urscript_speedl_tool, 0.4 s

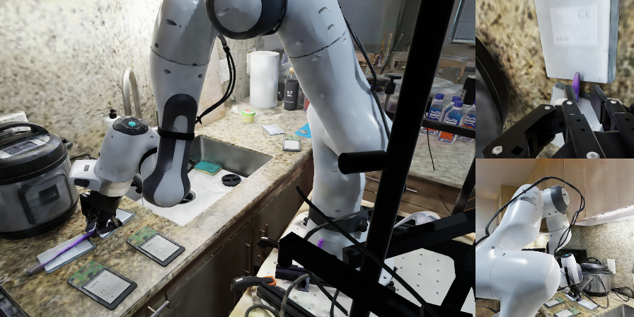R -376 548 634, -45 89 7, 75 42 -51, 23. Camera 577, 0 47 88, 100 0 0

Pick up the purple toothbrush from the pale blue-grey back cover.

speedl(in_tool([-0.001, 0.001, -0.002, 0.00, 0.00, 0.00]), a=5)
rq_move(191)
